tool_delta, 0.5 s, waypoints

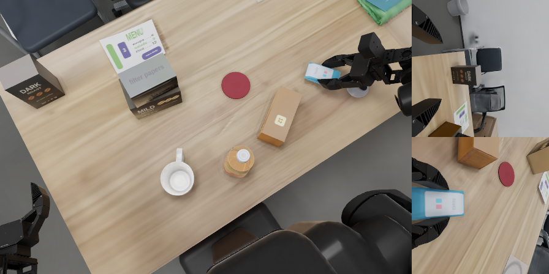R 361 831 389, -63 74 23, 34 0 94, 51. L -432 661 40, -29 27 92, 95 1 30, 94. Camera 874, 0 97 22, 100 0 0

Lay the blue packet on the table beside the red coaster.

R654449595523501474458
